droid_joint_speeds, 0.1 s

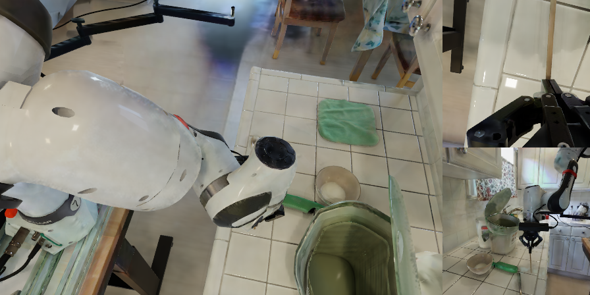R joints -44 30 45 -138 -45 153 118, 469 61 71, -1 2 -100, 98 18 0, 4. Camera 427 -226 831, -9 55 -83, 99 16 0

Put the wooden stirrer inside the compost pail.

[0.26, -0.36, 0.06, 0.01, -0.11, -0.19, 0.31, 1.00]
